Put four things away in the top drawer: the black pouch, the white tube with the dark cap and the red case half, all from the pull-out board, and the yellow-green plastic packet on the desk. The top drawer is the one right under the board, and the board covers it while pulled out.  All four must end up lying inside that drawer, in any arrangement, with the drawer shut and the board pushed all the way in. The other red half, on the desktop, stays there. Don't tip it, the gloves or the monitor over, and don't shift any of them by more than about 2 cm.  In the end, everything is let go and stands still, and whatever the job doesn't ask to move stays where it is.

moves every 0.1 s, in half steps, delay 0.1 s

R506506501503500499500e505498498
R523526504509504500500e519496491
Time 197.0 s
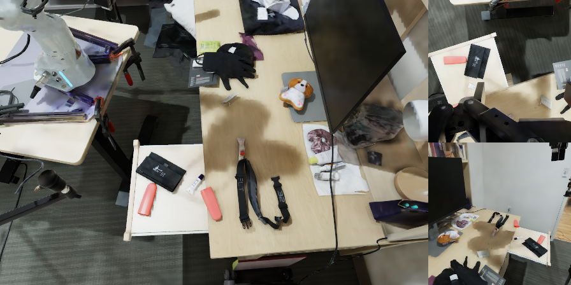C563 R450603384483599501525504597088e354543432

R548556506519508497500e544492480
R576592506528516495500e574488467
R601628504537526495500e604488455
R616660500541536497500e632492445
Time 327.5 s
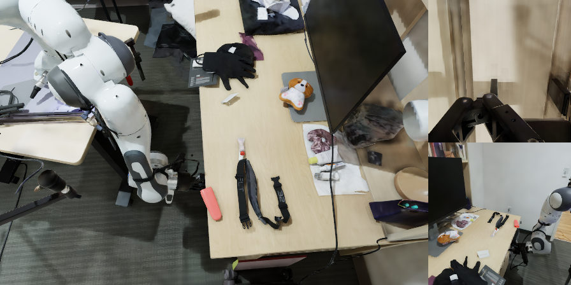C563 R505773338593536503536407503060e424637369

R509500504
R506504505
R503504503
R501504503
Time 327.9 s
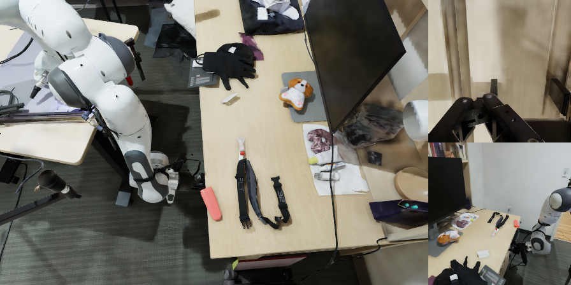C563 R507773339594534503534406502060e424638370

R499504502
R497504501
R496504500
R496502500
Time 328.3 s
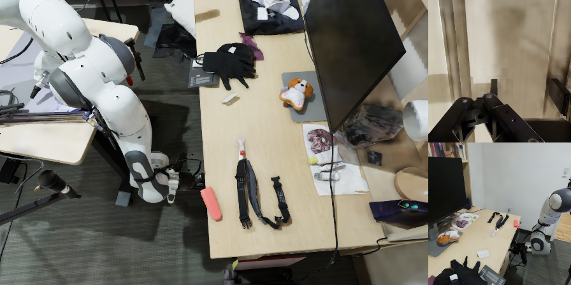C563 R507773339594534503534406501060e424638370

R496502500
R496502500
R496502500
R496502500
R503502499
R511502500
R515502500
R520502500
R523502502
R524502500
R524502500
R523502502
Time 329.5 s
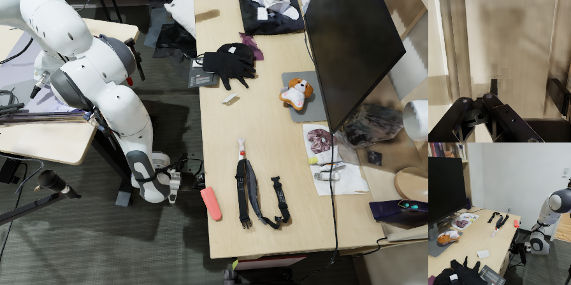C563 R509773339594533503533406501060e424639370

R522502501
R520500500
R517500501
R515500500
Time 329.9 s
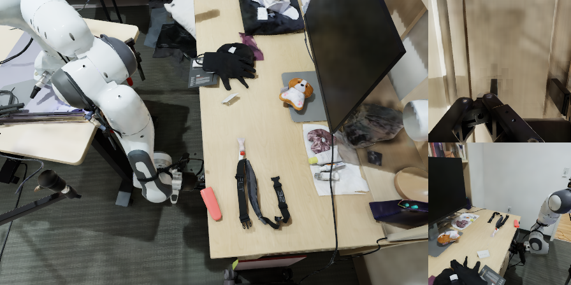C563 R510773339594533504533406501060e425640371

R513500501
R513500501
R511500500
R508502501
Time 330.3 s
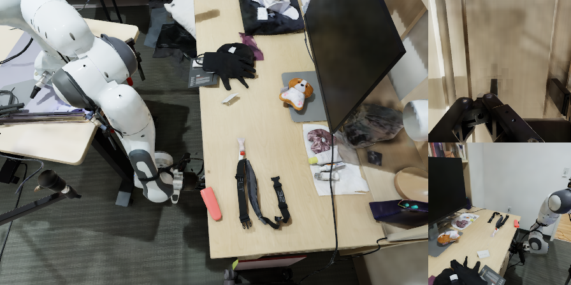C563 R511773339594534504534406501060e425640371

R508500501
R508500501
R508500501
R508498501
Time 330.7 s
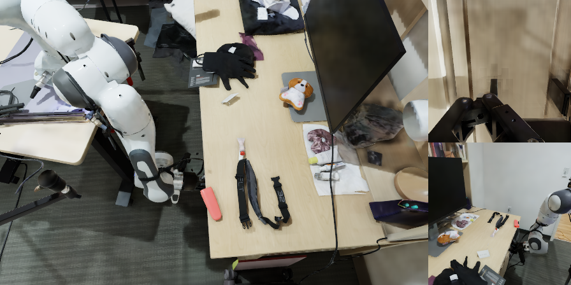C563 R511774339594534503534406501060e425639371

R508498501
R508498501
R508498501
R508498501
R508498501
R488496501
R471496500
R452494500
R432492500
R404486499502500505527
R381474497504500511527
R357460497507500519524
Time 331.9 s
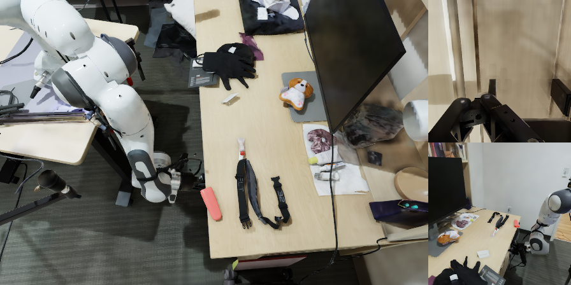C563 R505776339593538503538407500073e425637370

R344444500510498522514
R355438505510498522500
R372440511511498520500
R405450516509498513500
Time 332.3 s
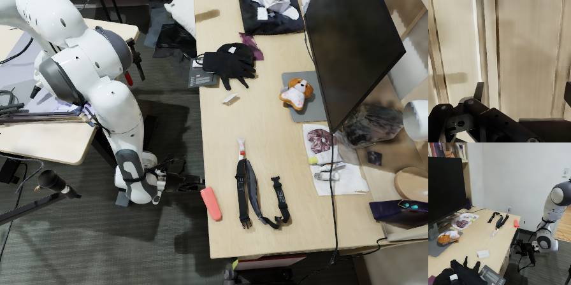C563 R489772336588547505547412498088e424628368

R432462520507498508500
R450474519505500504500
R458480516
R459484512
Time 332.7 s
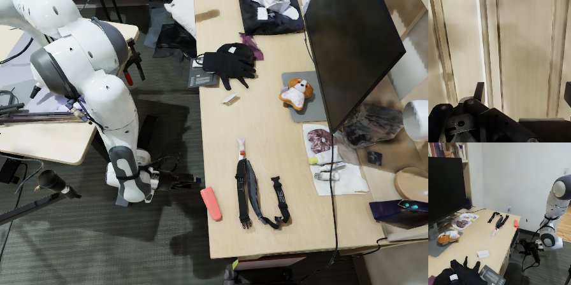C563 R485769338587549505550413496088e424622367

R463484510
R466484507
R472488505
R482492505
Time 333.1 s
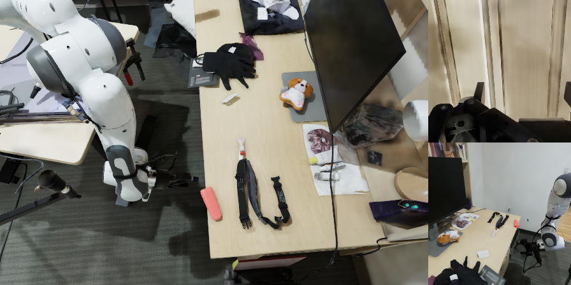C563 R481768338586551506551414495088e423620367

R491496505
R502500505
R506502505
R507502503
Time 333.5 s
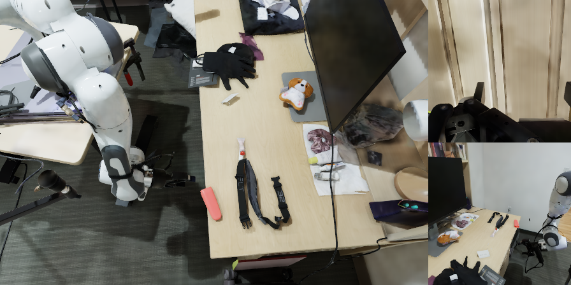C563 R480767339586551506551414495088e422619366

R506502501
R504504500
R503506499
R503506499
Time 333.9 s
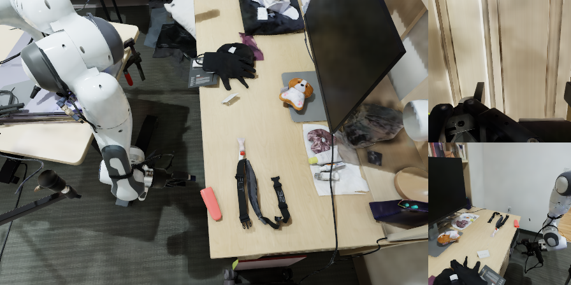C563 R480767339586550506550414495088e422619366

R503506499
R503506499
R501506498
R501506498
R501506498
R502504496
R502504496
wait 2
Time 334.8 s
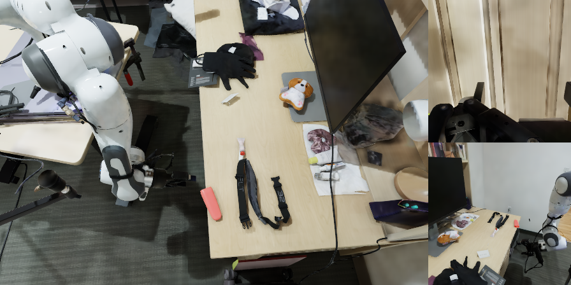C563 R480767339586550506550414495088e422619366

hold
hold
hold
hold
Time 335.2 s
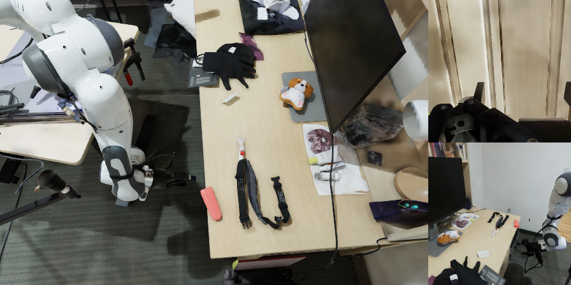C563 R480767339586550506550414495088e422620366

done
